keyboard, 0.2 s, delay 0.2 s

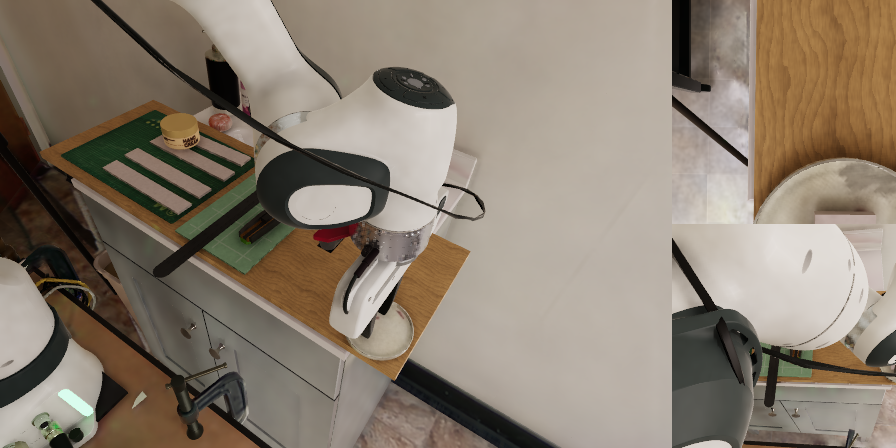R 90 495 333, 1 100 1, 55 -1 84, 40. Camera 533, 5 70 72, 100 -7 0

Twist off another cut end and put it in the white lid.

> a1 r8
